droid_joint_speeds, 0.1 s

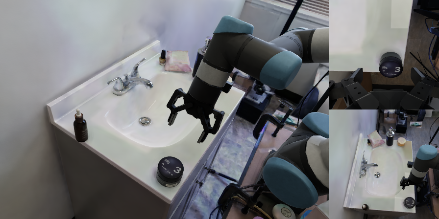R joints -192 -114 144 -118 -70 77, 303 159 127, 5 34 -94, -100 0 -5, 85. Camera 160 592 603, 33 -66 -67, -83 -54 13

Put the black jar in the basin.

[0.14, 0.32, 0.32, -0.78, 0.20, 0.65, 0.00]
